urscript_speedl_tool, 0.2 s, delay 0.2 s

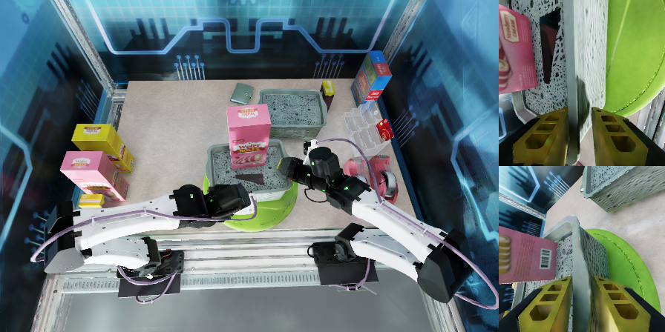R 127 771 430, -57 55 61, 74 67 8, 23. L -48 772 323, 19 79 58, 7 58 -81, 24. Camera 931, 2 87 48, 100 -2 0

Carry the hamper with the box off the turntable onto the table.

speedl(in_tool([0.027, -0.026, -0.020, -0.06, -0.03, 0.02]), a=5) # right
rq_move(255) # right
speedl(in_tool([0.030, -0.093, -0.077, 0.14, 0.11, -0.05]), a=5) # left
rq_move(255) # left
